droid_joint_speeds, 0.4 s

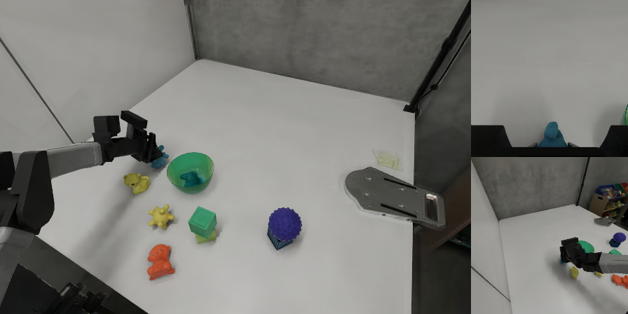R joints 27 165 128 1 31 20, 627 238 70, 85 -14 -50, -16 -99 0, 37. Camera 224 -302 668, 61 33 -72, 45 -89 -3

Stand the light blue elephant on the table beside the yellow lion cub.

[0.00, 0.00, -0.03, 0.03, 0.00, -0.02, 0.23]
